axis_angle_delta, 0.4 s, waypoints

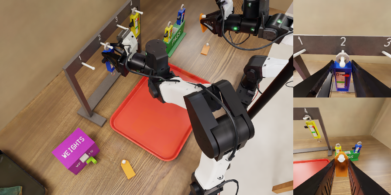R 263 -277 247, 93 -12 -34, -12 -99 1, 29. L 468 56 272, 100 5 0, 5 -100 2, 40. Camera 110 415 794, 26 -44 -86, -86 -51 0

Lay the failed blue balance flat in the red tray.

right position: 0.0 0.0 0.0; gripper: 1.9
left position: -2.1 -0.5 0.5; rotation: -0.09 -0.08 -0.99 0.8; gripper: 2.5
